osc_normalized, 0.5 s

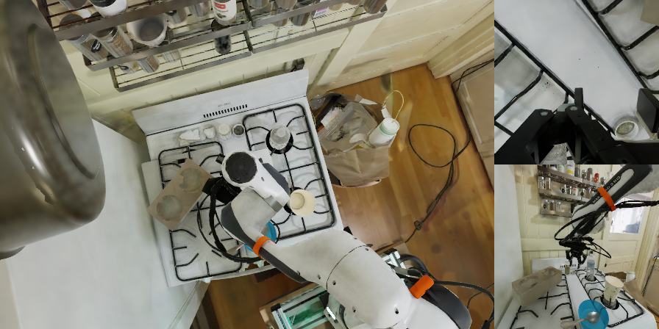R 580 159 171, 9 1 -100, 81 59 8, 51. Camera 474 177 1232, 10 -5 -99, -42 -91 0

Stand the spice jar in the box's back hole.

[0.398, -0.064, 0.037, -0.248, -0.106, 0.189, -0.39]
